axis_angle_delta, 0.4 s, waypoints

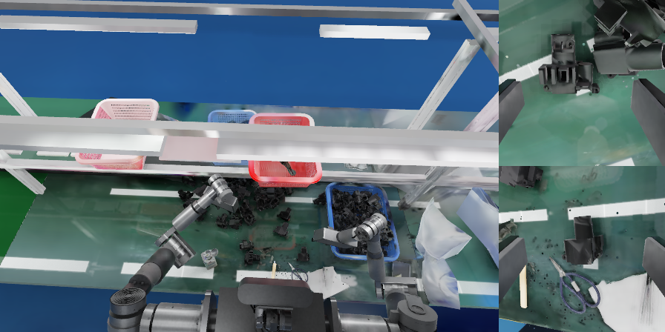R 386 -240 174, 22 30 -93, -6 -94 -32, 61. L 534 205 135, 6 -4 -100, -38 -93 2, 57. Camera -88 47 1424, 57 3 -82, 6 -100 0

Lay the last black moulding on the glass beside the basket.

right position: 0.0 0.0 0.0; gripper: 6.0
left position: 0.2 2.0 -2.2; rotation: 0.70 0.71 0.00 2.1; gripper: 5.8
